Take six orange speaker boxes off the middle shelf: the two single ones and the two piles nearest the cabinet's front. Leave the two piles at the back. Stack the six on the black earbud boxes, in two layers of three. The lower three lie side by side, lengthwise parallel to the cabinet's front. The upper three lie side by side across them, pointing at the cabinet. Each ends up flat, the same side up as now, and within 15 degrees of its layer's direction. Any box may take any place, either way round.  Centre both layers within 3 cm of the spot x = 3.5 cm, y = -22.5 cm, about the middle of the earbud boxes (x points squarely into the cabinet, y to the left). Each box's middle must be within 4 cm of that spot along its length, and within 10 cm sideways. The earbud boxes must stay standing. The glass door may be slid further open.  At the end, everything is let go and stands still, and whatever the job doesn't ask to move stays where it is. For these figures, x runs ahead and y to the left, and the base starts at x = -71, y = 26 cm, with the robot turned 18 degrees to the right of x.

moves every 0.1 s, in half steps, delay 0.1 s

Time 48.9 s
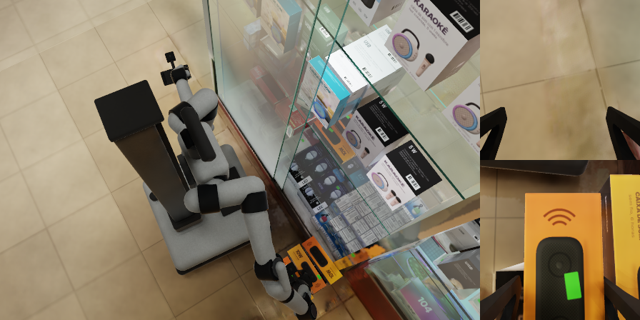C571 R548949279474585545586499551068e520844279 L416942520481582554594500533089e455886420

R496502498
R497502496
hold
hold
hold
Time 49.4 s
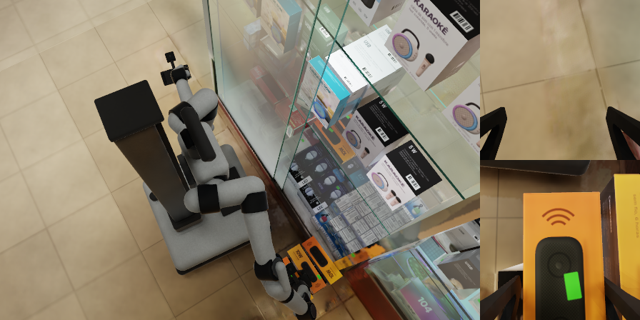C571 R548950279473585545586500551068e520844279 L416942520481582554594500533089e455886420

hold
R505488503
R513478506
R514466507
R524456509
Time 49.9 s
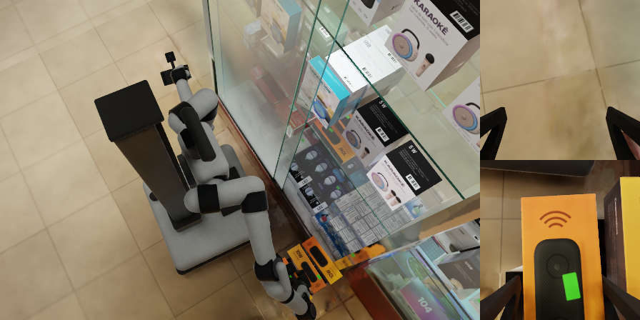C571 R547947279471585544585502552068e520839278 L416942520481582554594500533089e455886420

R522430515
R523410522
R534388545502500490500
R545382563502502486500
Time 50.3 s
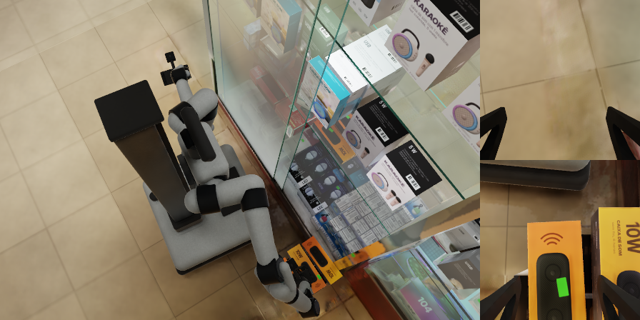C571 R548933284472585544585501552068e520824276 L416942520481582554594500533089e455886420

R545382583504502486500
R544386585503502488500
R541390588503500488500
R538394588503500488500
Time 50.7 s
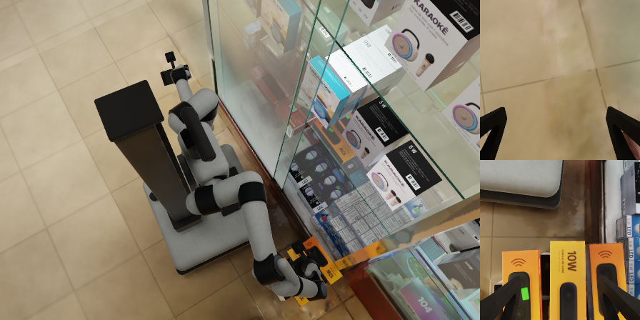C571 R556912301478586546585493552068e516803275 L416942520481582554594500533089e455886420

R537400595504502491500
R538404597504502491500
R538408604504502491500
R539412606504500491500
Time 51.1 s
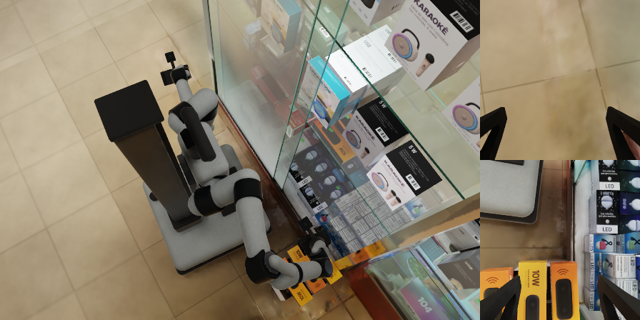C571 R562895320483587547585488551068e512793276 L416942520481582554594500533089e455886420

R546414614504500491500
R547420617504500491500
R543430626506498492500
R542438628505498494500
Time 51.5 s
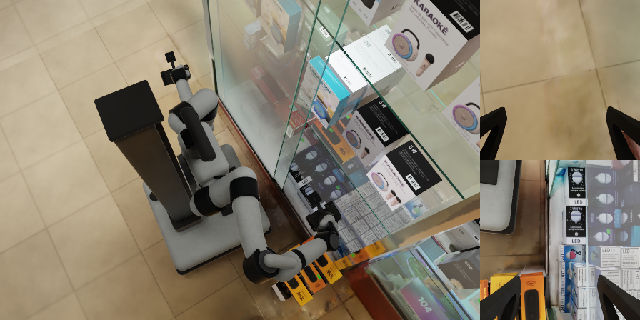C571 R572881340489588547585483551068e513792277 L416942520481582554594500533089e455886420

R545446631506498496500
R542450637506498496500
R541458639506498496500
R542460637504496495500
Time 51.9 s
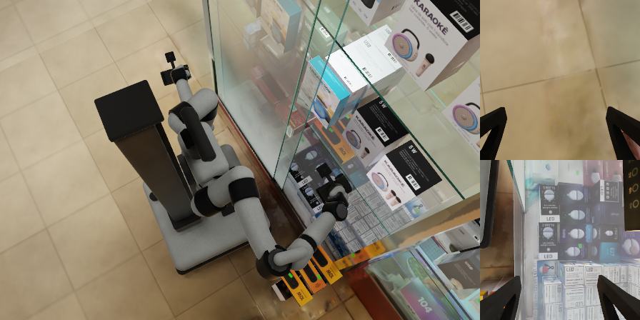C571 R581873365492587549584480550068e523802281 L416942520481582554594500533089e455886420

R546466634503496493500
R545466636503498495500e573580576
R543468639503498495500e569574592
R542470641
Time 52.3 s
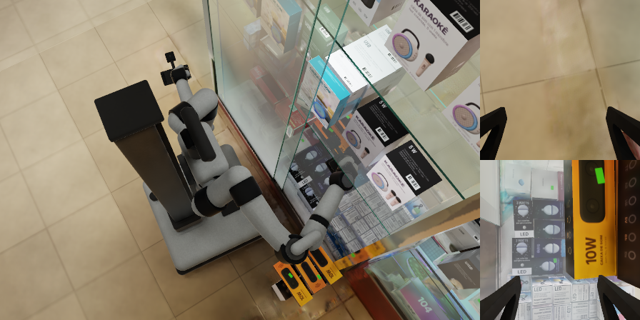C571 R593867389497587549583475549068e537815295 L416942520481582554594500533089e455886420

R535482633498498499500
R535472633497498496500
R525470611498498495500
R515478586
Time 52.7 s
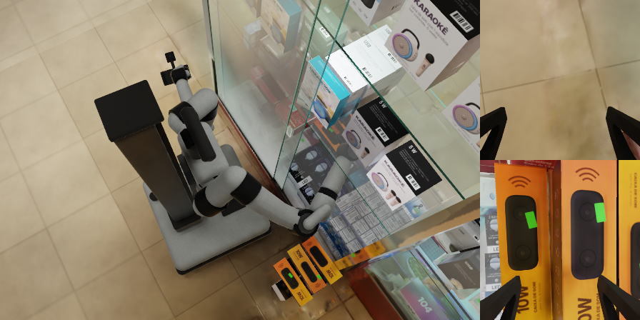C571 R602864413499588548584475549068e546822315 L416942520481582554594500533089e455886420

R505494555
R504504533498500499500
R499500517
R498494508
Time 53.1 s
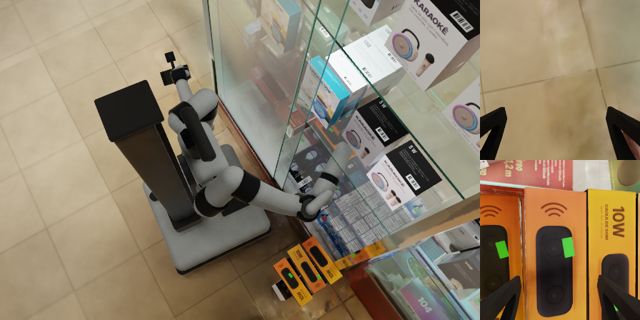C571 R604865419499588547584475548068e548823324 L416942520481582554594500533089e455886420

R495492506
R496494505
R496494505
R496494505
R496496503
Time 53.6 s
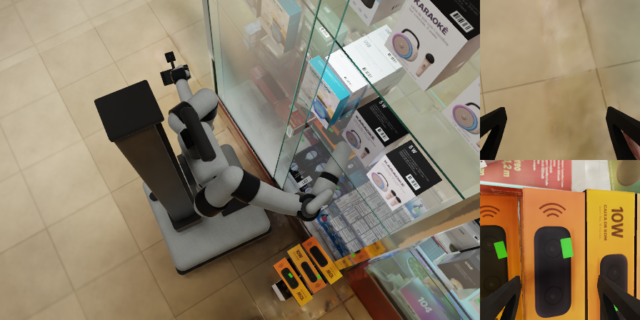C571 R603864420500588547583474549068e548822325 L416942520481582554594500533089e455886420

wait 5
R498506499
R498512499
R498512499
R500514500
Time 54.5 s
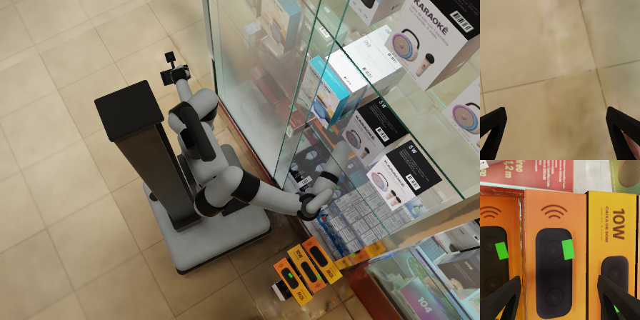C571 R603865420499589546583475549068e548822325 L416942520481582554594500533089e455886420

R499520502
R500524500
R500524500
R500522500
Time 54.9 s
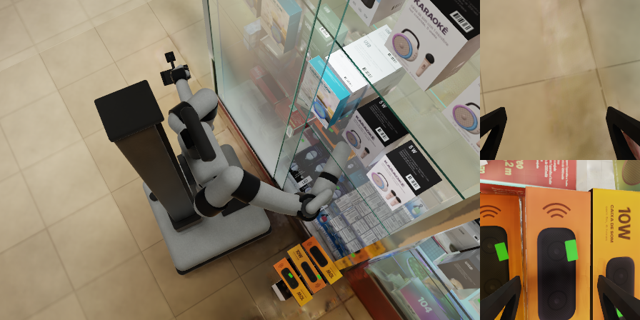C571 R603867420499589546583475549068e547823325 L416942520481582554594500533089e455886420

R500522500
R500524500
R502524501
R502522501
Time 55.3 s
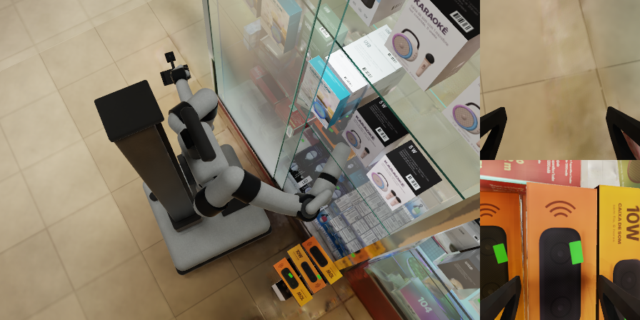C571 R603870420499589546583475549068e547824325 L416942520481582554594500533089e455886420

R498518499497500507500
R496514498491500515500
R493510497487500523500
R496502500488500521500
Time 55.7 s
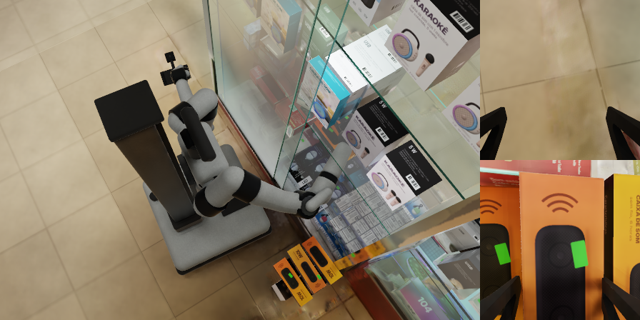C571 R602874419491591541586487550069e548824329 L416942520481582554594500533089e455886420

R496500503489500519500
R496500503489500519500
R498496504495498511500
R500496504
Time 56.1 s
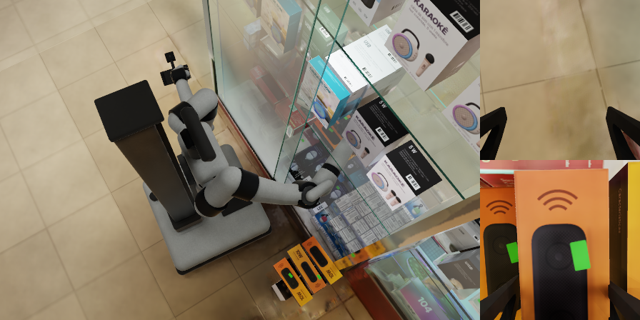C571 R601875418479592533586501550069e548822335 L416942520481582554594500533089e455886420

R503496504503500499460
R504496502503500499460e499484502
R504498502503500499460e499484502
R503494504501500498460
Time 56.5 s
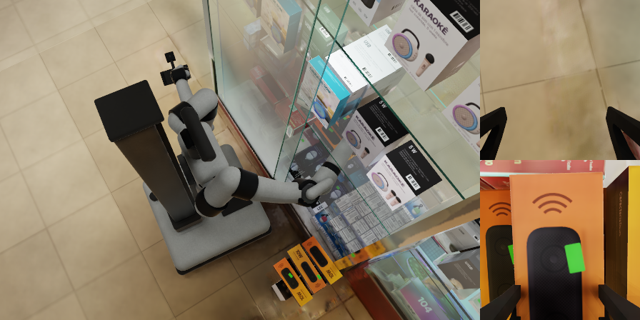C571 R601875419479592534586501551055e548821336 L416942520481582554594500533089e455886420

R503496504503502499460
R502498501502502501460
R501486498
R498476495
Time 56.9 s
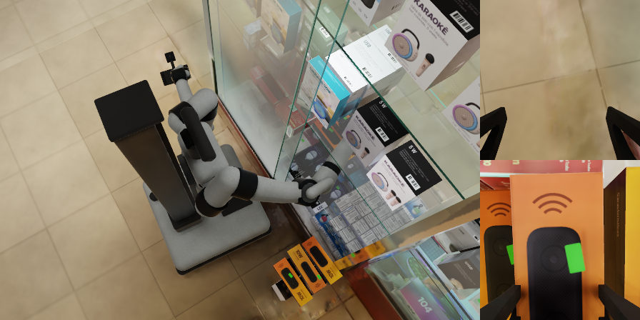C571 R601875419479591534586501551055e548820335 L416942520481582554594500533089e455886420

R494470480
R491470463501502498490
R484478426503508499490
R481484398504512500490
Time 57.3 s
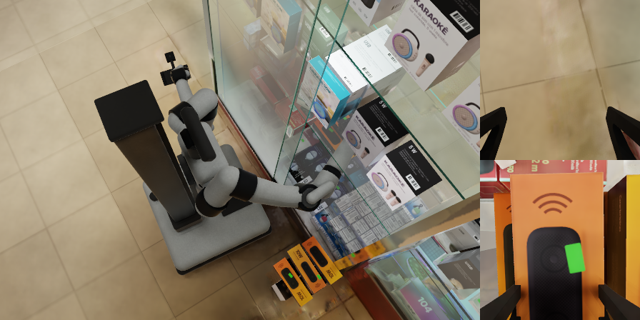C571 R598868414480591537587499550055e547817325 L416942520481582554594500533089e455886420

R476498372504518500490e472466363
R472512358502522501490e455462360
R460518355501524503490
R461516358502528501490
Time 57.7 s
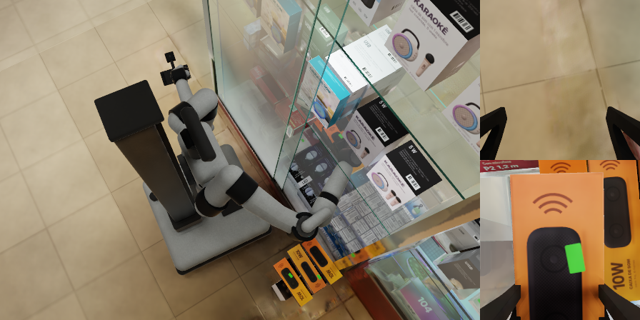C571 R590868390485589543592497540055e539810301 L416942520481582554594500533089e455886420

R455516360499532502490
R451516360496534503490
R446514362496536503490
R445510364496540503490
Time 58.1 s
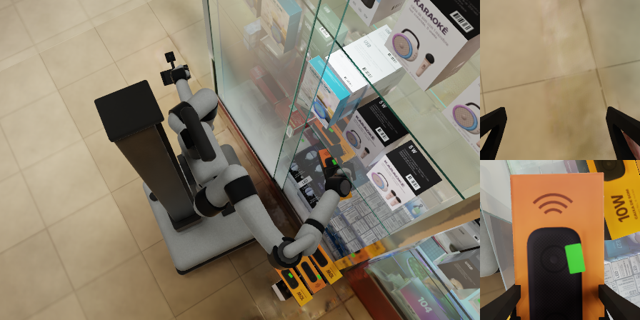C571 R580869364494589545598497519055e523798283 L416942520481582554594500533089e455886420

R443508367496544503490
R444504370497546501490
R447504373498550499490
R447508373498554499490
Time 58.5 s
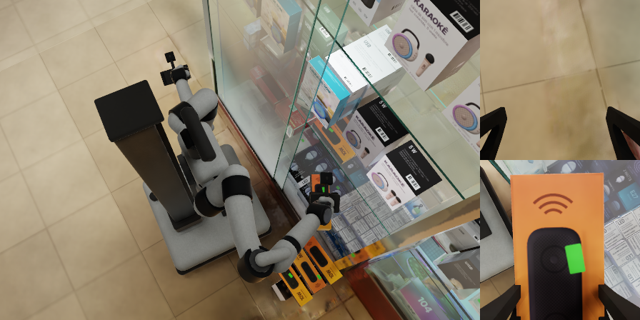C571 R568872339506590544599499488055e502784276 L416942520481582554594500533089e455886420

R451530382499556502490
R459546390500558500490
R473574408498558499490
R477600421499558502490
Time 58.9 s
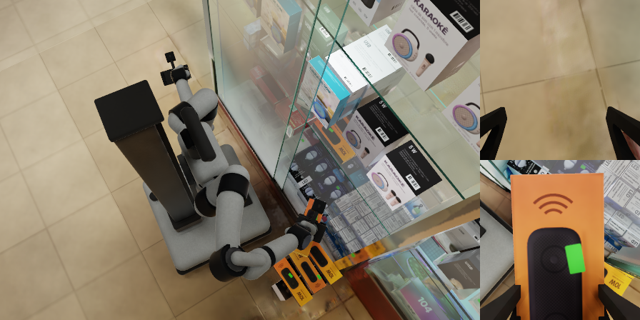C571 R559881318523590538587498451055e491779276 L416942520481582554594500533089e455886420

R492622437497552505490
R496632456499548506490
R506636472500542504490
R503640479499540506490
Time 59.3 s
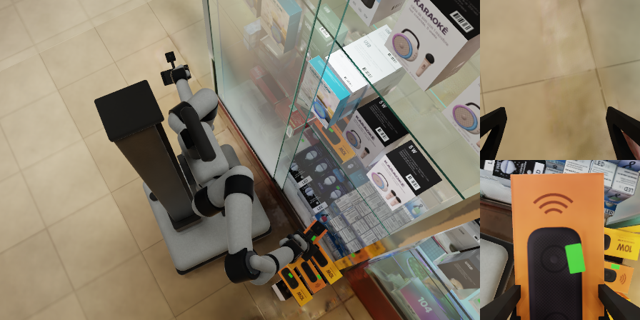C571 R561905307534590527565498424055e502789275 L416942520481582554594500533089e455886420

R502640486499532506490
R499636493500524504490
R498606499501512503490
R496578503
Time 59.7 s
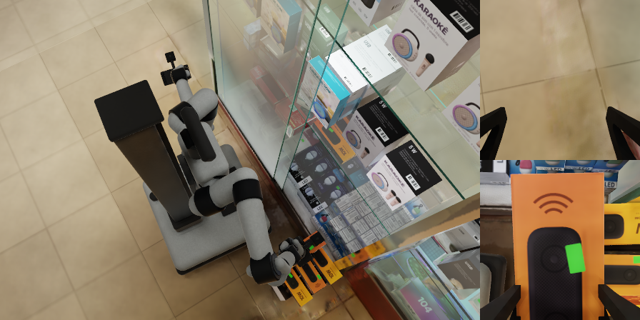C571 R561931305535591521553499415055e515806276 L416942520481582554594500533089e455886420

R497550501
R503534493
R501520494
R501514494
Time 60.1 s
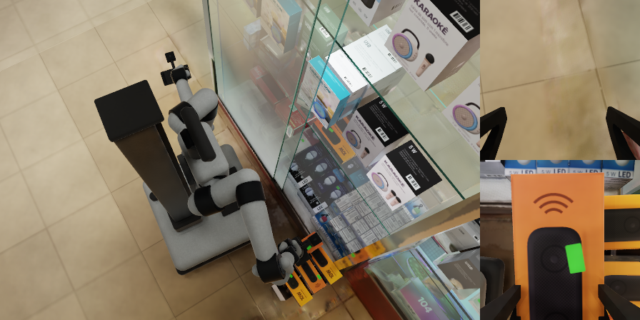C571 R561938305534591521552500415054e519814277 L416942520481582554594500533089e455886420

R501510494
R501508494
R503504493
R503502493
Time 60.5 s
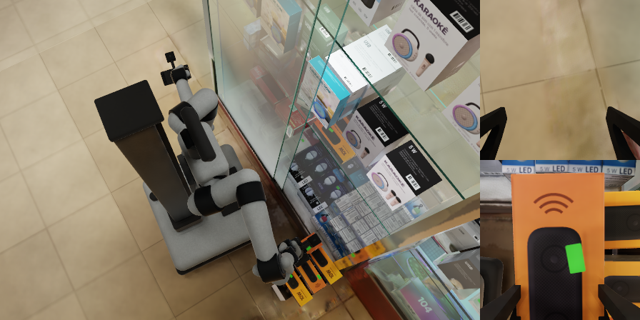C571 R561939305534592521552500415054e519815277 L416942520481582554594500533089e455886420

R503502493498502499526
R502502492498502499526
R502500492498502499523
R498502495499500502505
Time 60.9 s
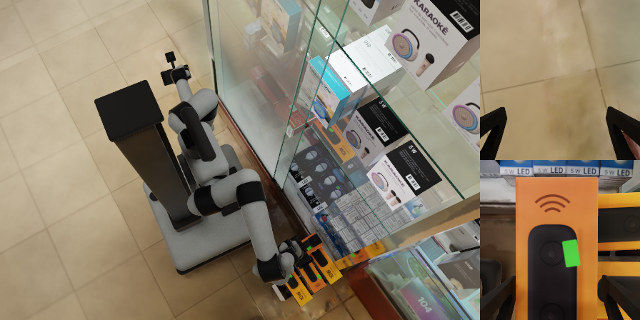C571 R562939305535591521552500415078e519815277 L416942520481582554594500533089e455886420

R497502496
hold
hold
hold
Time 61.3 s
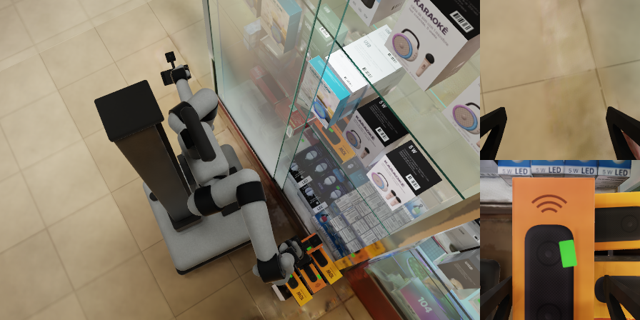C571 R562939304535591520552499415079e519814277 L416942520481582554594500533089e455886420

R498486499
R500472500
R501458503
R501454498
R498428508498494499500
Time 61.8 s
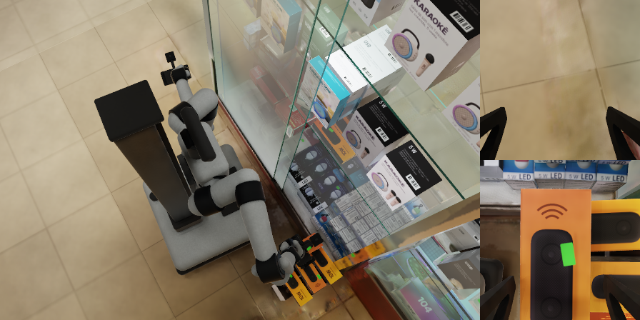C571 R562933305535591521552499415079e517809276 L416942520481582554594500533089e455886420

R502402519497484496500
R517380539497468492487
R524374549495456491487
R524378566495448491492
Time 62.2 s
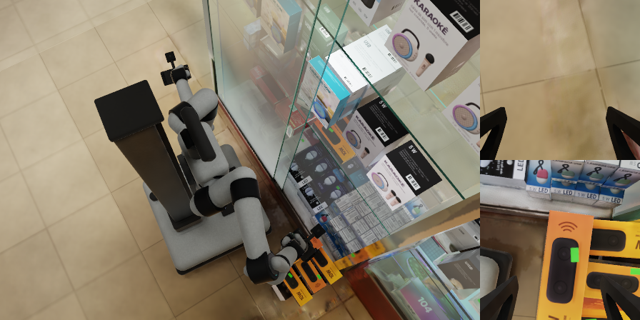C571 R562912312531592526568497427065e510796275 L416942520481582554594500533089e455886420

R530380573496446489500
R537388586498446486500
R535398591500446487500
R536412603499444488500
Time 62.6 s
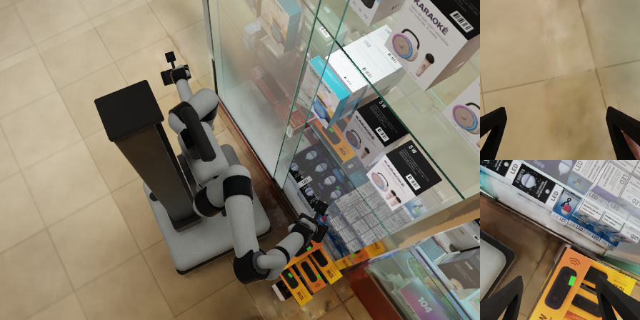C571 R568891328526590535590491458065e505789275 L416942520481582554594500533089e455886420

R536420612499444488500
R533434628502446490500
R529446631502448492500
R530460635502452492500
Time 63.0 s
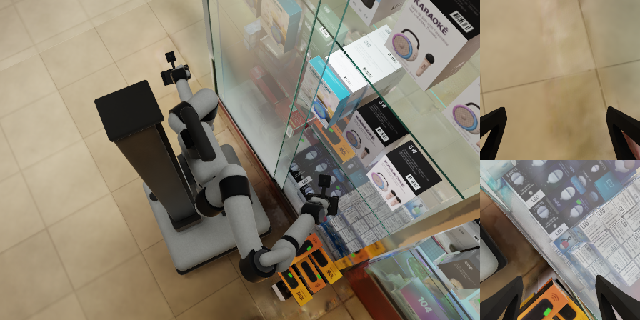C571 R575877351517589543599485494065e512791278 L416942520481582554594500533089e455886420

R529468637503454493500
R522478643503456493500
R519484644503460493500
R514490645504462495500
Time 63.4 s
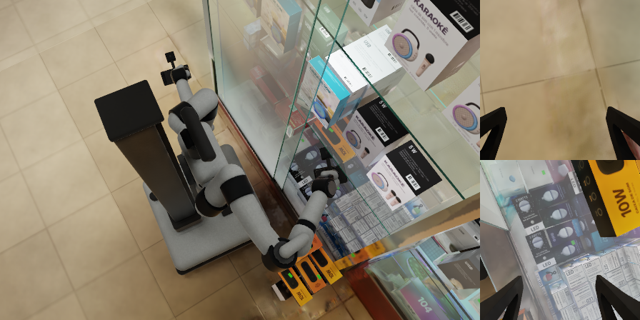C571 R581873377508588548595479522065e527801287 L416942520481582554594500533089e455886420

R512494645504464495500
R508500643504466495500
R501504644504466495500
R496508617504472497500
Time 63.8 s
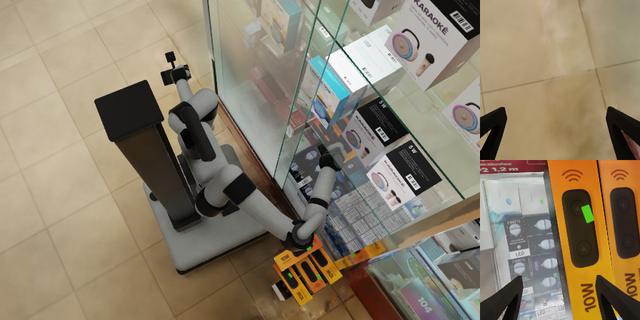C571 R585872404500587550587476542065e540811303 L416942520481582554594500533089e455886420

R493510590504480500500e527544565
R496514556503488499500e514536540
R501520531500494500500
R496516514
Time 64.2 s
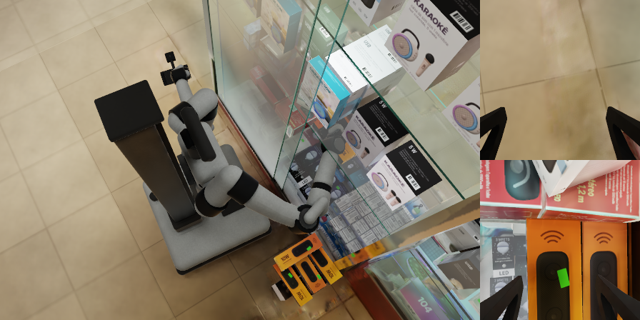C571 R585874417495586551583475550065e545817313 L416942520481582554594500533089e455886420

R498506504
R496500503
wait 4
R497508501
R497514501503498499500
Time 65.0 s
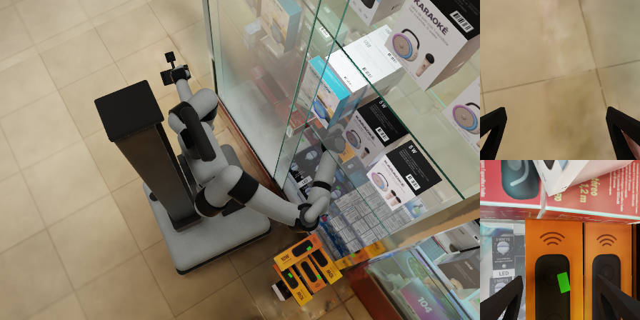C571 R585875418495586551582475551065e545819314 L416942520481582554594500533089e455886420

R498514499
R501516498
R503516499
R503518499
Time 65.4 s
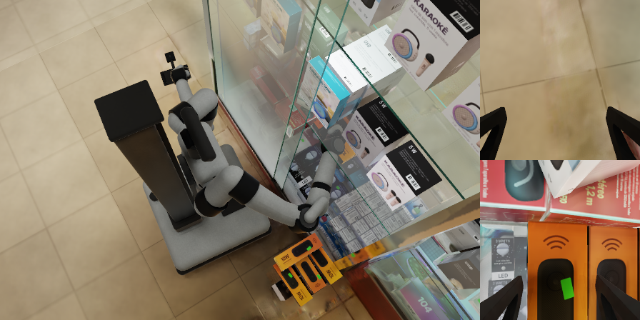C571 R584877418494585552582474552065e545820314 L416942520481582554594500533089e455886420

R503520499
R500520500
R498522499
R499524497
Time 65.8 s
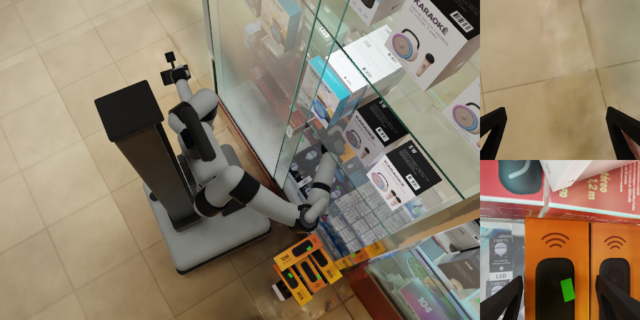C571 R585880418495585552582474551065e545821314 L416942520481582554594500533089e455886420

R499524497
R499518497
R495512497494502508500
R493512497488502516500
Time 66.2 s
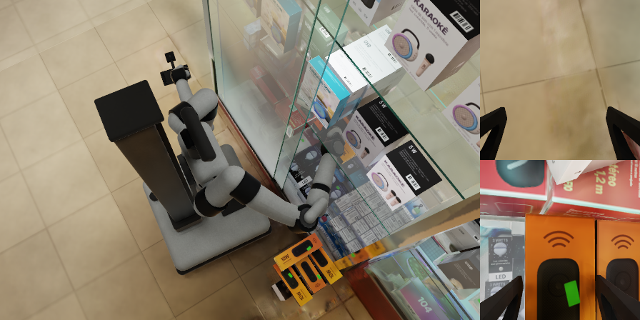C571 R585882418494586551582475552065e545822316 L416942520481582554594500533089e455886420

R492510494485500522500
R491502496487500523500
R490498498487502523500
R492498498487502523500
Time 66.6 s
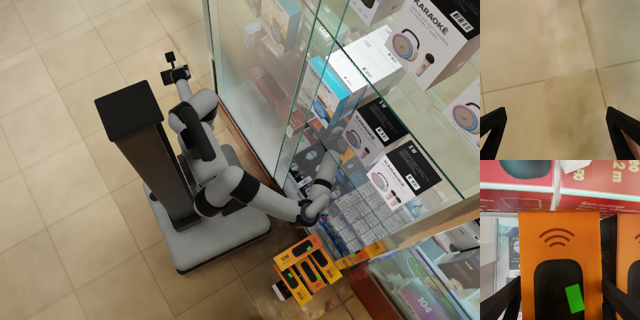C571 R583885416481589542585493553065e546822320 L416942520481582554594500533089e455886420

R495496502494500513500
R496496503
R499496502502502501460
R499496502501502503460
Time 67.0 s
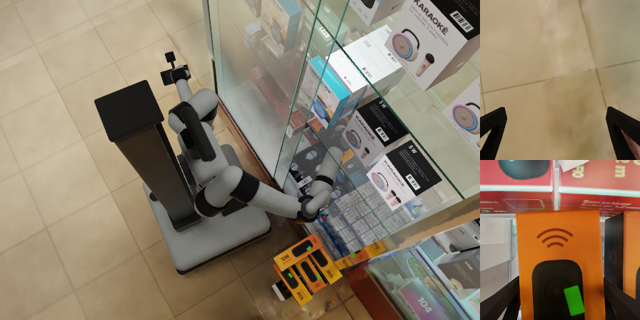C571 R583885416476589539585499553057e546822322 L416942520481582554594500533089e455886420

R499496502501500503460
R499496502502500501460
R499496502500502500460
R500496500500502500460
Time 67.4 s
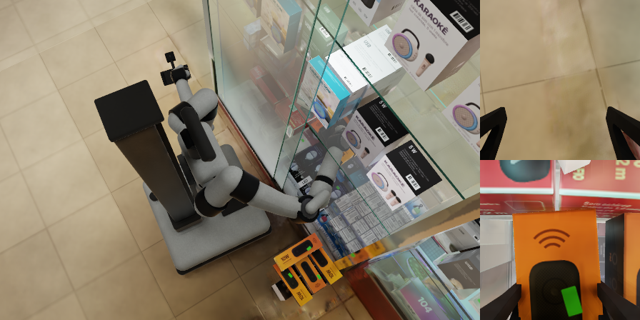C571 R582885416475589539585500553055e546822322 L416942520481582554594500533089e455886420

hold
hold
R501496503
hold
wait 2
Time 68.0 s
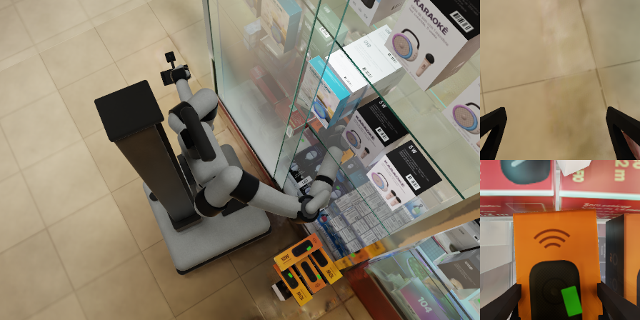C571 R582885416475589539585500553054e546822322 L416942520481582554594500533089e455886420

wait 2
R499488497
R499476493
R491470476500508500490
R490472456500514500490
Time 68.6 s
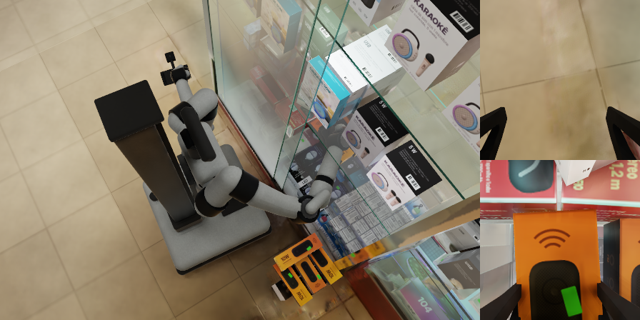C571 R581881416476588540586500551054e545819318 L416942520481582554594500533089e455886420

R484478413500526500490
R479484380497536501490
R474490357496542503490
R475496351497546501490
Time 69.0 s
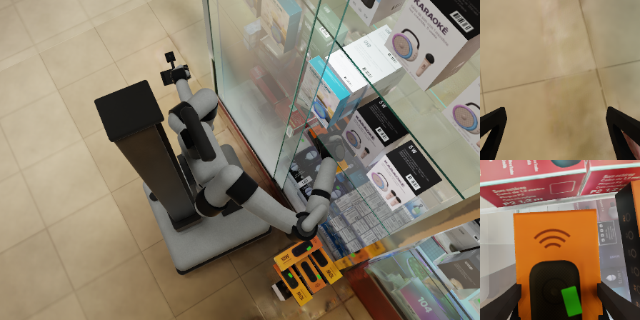C571 R576874397486588546595498532054e539811301 L416942520481582554594500533089e455886420

R469502349496546503490
R472504348496546503490
R472506348496546503490
R471506349499548502490
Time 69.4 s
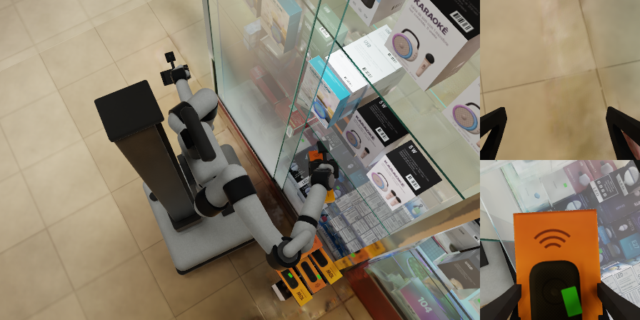C571 R570873369500588548600499502054e521797283 L416942520481582554594500533089e455886420

R473512350499548502490
R476516349498548499490
R479524353498550499490
R481528356500550500490
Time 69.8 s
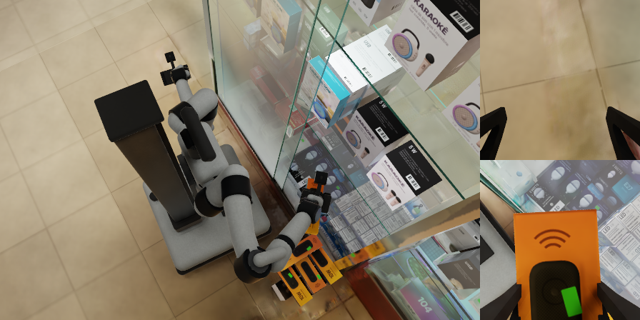C571 R564876341516588546595499469054e501784276 L416942520481582554594500533089e455886420

R489544362500550500490
R495560361500552500490
R498580369499550502490
R501592381500546504490
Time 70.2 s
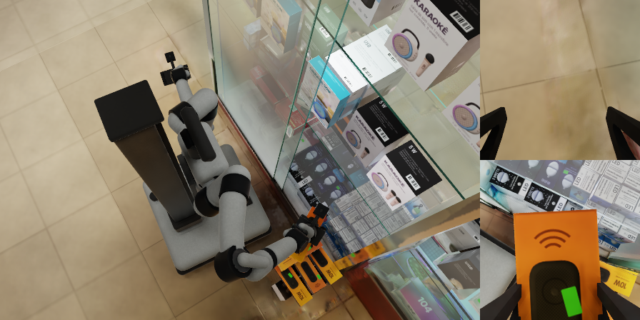C571 R563886315532587539578499438054e494781276 L416942520481582554594500533089e455886420

R514606399500542504490
R522616420500538504490
R529628443499534506490
R538632456499530506490
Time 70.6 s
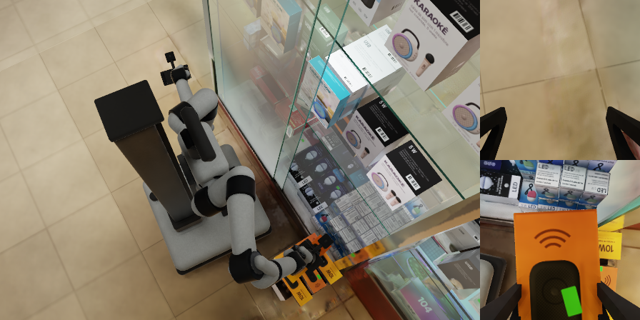C571 R569906296541587527557498418054e504791275 L416942520481582554594500533089e455886420

R538632476499520506490
R538628489500514504490
R516610499503508504490
R495592502
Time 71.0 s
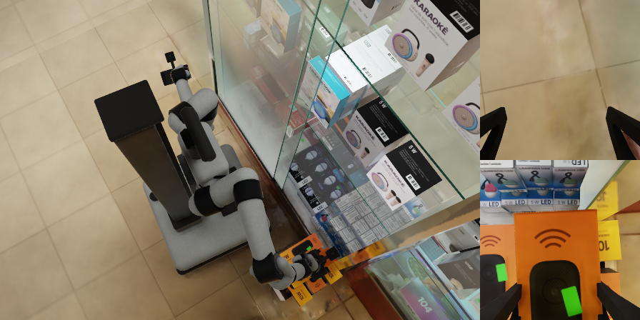C571 R578930292542588522548499412054e517808277 L416942520481582554594500533089e455886420

R486564502
R495544496
R501526498
R501518498
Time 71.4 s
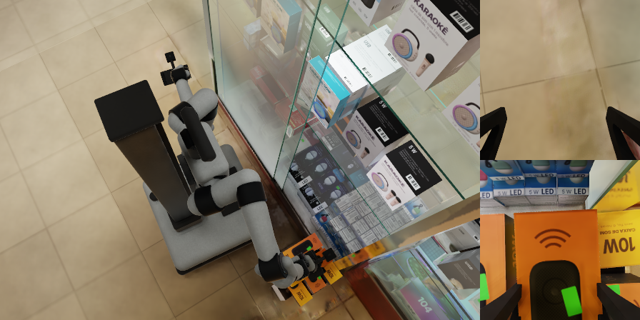C571 R577939292541588522547500412054e521817278 L416942520481582554594500533089e455886420

R496512498
R495512496
R497508496
R497506496
